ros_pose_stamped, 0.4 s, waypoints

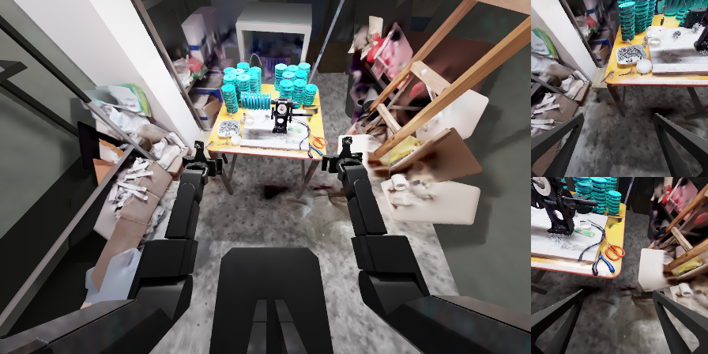R 610 -278 139, 84 -11 -53, -3 -99 15, 99. L 602 276 131, 84 9 -53, 1 -99 -15, 99. Base. Camera 219 25 648, 50 0 -87, 0 -100 0
right_pose: {position: {x: 0.6100, y: -0.2783, z: 0.1391}, orientation: {x: 0.874, y: 0.023, z: 0.479, w: 0.074}}
right_gripper: {position: 0.0995}
left_pose: {position: {x: 0.6022, y: 0.2756, z: 0.1306}, orientation: {x: -0.874, y: 0.030, z: -0.480, w: 0.070}}
left_gripper: {position: 0.0992}
base: {forward: 0.0000, left: 0.0000, turn_left: 0.000}

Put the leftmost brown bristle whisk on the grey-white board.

right_gripper: {position: 0.0994}
base: {forward: 0.0181, left: 0.0073, turn_left: -0.021}
